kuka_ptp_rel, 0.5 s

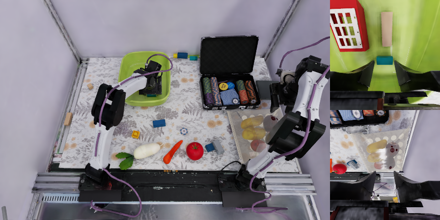R joints -30 97 96 -80 -5 -29, 267 -455 199, 19 1 -98, 0 -100 -1, 59. L joints -26 130 100 -34 -13 -24, 473 109 27, 49 2 -87, 2 -100 -1, 67. Camera -182 6 950, 51 2 -86, 1 -100 -2

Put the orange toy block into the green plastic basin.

R: GRIP(59.5)
L: PTP_REL {A1 -1.28, A2 -16.01, A3 -1.88, A4 -14.68, A5 -0.36, A6 -1.20}
L: GRIP(67.6)
